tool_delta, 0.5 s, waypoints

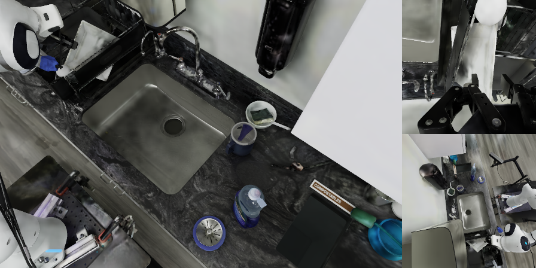R -478 704 740, 8 84 53, -89 -17 41, 43. Camera 955, -2 88 47, 100 2 0

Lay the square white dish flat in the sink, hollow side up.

R497511507499499498499
